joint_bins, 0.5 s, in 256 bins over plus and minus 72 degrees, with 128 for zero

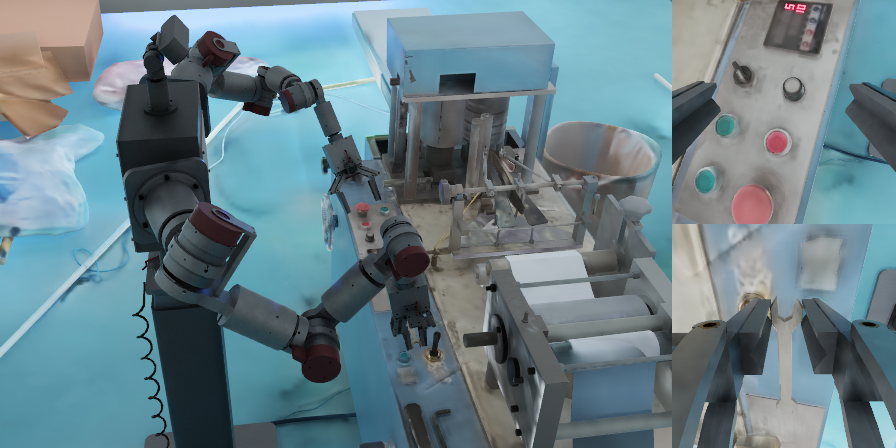R joints 144 -77 -77 -83 12 127 95, 462 -311 80, 19 14 -97, -98 -1 -20, 22. L joints 41 45 -34 -112 -57 61 4, 436 225 86, 31 -51 -80, -94 -28 -19, 82. Camera 115 -1553 1267, 11 82 -56, 99 -14 0

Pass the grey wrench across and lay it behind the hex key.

118 157 146 144 142 119 100 0 220 108 82 120 191 77 76 255
